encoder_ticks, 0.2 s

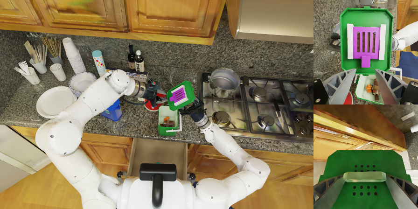R joints -39 -30 11 -87 163 48 57, 504 -123 278, 41 66 63, -5 70 -71, 64. L joints -64 -66 63 -92 -112 7 -46, 483 -31 303, 25 -74 -63, -97 -20 -14, 33. Camera -104 6 1113, 55 1 -83, 3 -100 1
1601,1702,2177,1062,3902,2592,2698,64,1319,1300,2767,1007,772,2126,1530,33

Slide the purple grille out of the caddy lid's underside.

1601,1702,2177,1062,3902,2592,2698,23,1343,1286,2760,1009,768,2118,1544,34
